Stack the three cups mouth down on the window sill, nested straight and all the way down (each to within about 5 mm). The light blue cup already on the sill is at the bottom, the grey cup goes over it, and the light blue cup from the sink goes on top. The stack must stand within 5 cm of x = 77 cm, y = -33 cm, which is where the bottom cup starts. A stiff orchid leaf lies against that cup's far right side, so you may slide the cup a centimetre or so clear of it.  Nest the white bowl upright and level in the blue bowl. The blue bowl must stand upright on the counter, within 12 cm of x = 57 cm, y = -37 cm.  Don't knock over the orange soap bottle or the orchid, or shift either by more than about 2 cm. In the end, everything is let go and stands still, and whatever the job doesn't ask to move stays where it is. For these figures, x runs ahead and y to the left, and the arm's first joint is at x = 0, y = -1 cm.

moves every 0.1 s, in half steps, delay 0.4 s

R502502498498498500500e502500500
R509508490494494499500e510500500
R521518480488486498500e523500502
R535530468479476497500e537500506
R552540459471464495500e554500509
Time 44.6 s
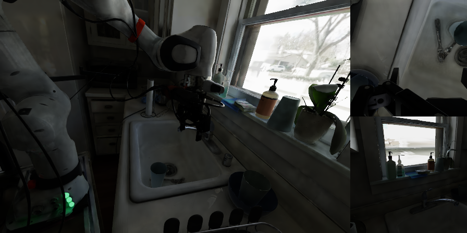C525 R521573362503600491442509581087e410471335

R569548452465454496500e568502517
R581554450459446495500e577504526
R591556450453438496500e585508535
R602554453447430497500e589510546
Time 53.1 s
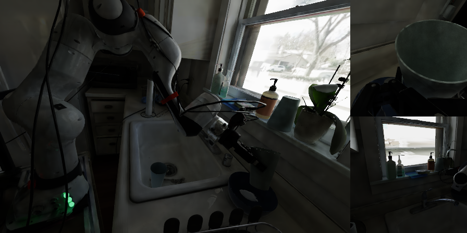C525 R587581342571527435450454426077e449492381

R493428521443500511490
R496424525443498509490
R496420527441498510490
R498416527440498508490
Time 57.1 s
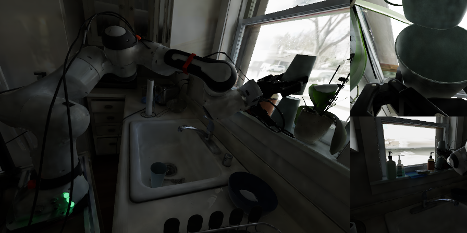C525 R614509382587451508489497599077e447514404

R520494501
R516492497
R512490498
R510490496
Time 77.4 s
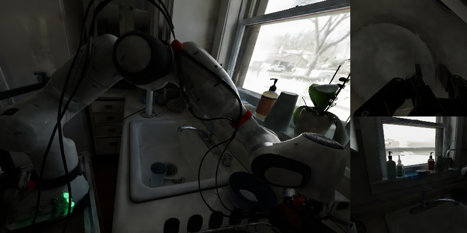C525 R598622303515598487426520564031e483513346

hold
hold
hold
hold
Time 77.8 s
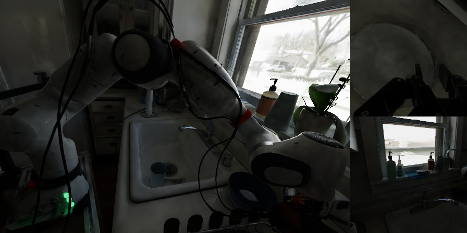C525 R597622303515598487426520564031e483512346

R500500498498500500468
R500500498498500500468
R500502498500500500472
R500502498500500500481
R500502498500500500490
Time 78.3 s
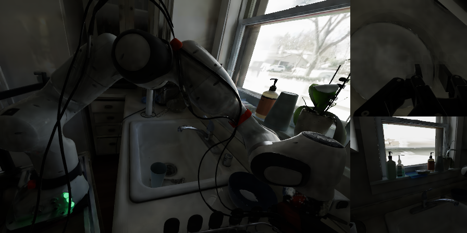C525 R597622303515598487426520564028e483512346

R500502498500500500490
R500504498500500500491
hold
hold
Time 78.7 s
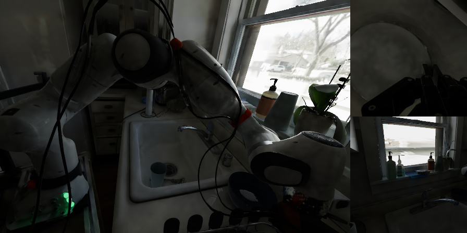C525 R597621303515598487426520564009e483512346

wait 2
R500470498
R500436498
R498404502498500498491
R493382509496500499492
R479382534495500497493
R469390556495502497495
R456406576495502497495
R450416587495502497495
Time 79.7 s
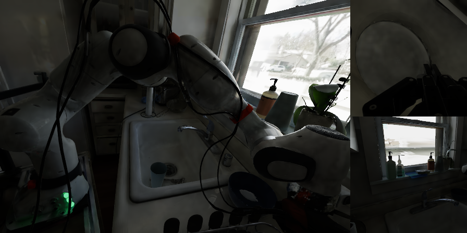C525 R599613302518597486426523564004e480508347

R446430590495504497495
R446440588495504495495
R456454566497504494495
R460464565497502492495
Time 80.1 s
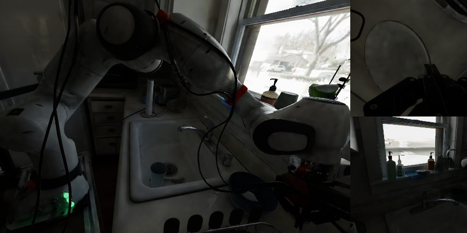C525 R596599311520597483426526562004e473500351

R460468565497502492495
R468472554497504492495
R468476564497504492495
R467480570497502492495
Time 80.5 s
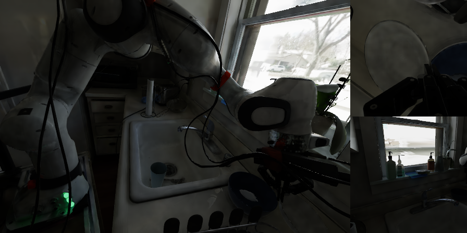C525 R589593323520596482426527562004e465492356

R473482559497502492495
R472488561499502492495
R475490559499502492495
R477492555499504492495
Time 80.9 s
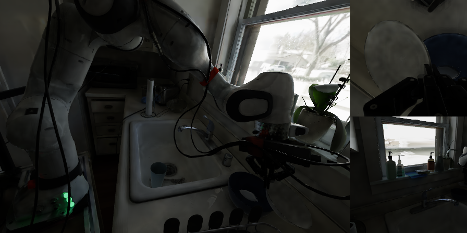C525 R583592333521596480427529562004e460488358

R486488539499504492495
R491488532499504492495
R494488523499502492495
R497490521499502492495
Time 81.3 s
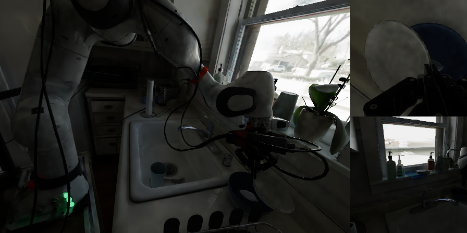C525 R578594342521596480427529561004e456486360

R497488521499502494495
R501488520499502494495
R503484518499504494495
R505484515499504492495
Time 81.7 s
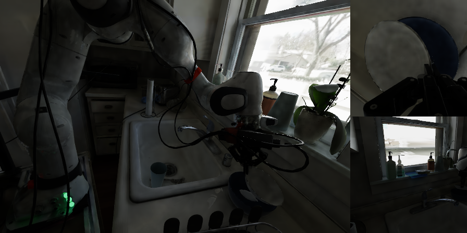C525 R576596347522595480427530561004e454485362

R505484515499502492495
R504484513499502492495
R506482509499502492495
R509480505499502492495
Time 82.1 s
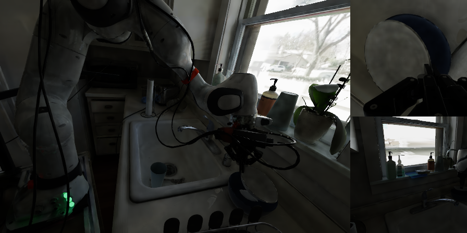C525 R574597350522595479427530561004e453485362

R511478502499502494495
R512476500499504494495
R512476500501504494495
R512476500501504494495
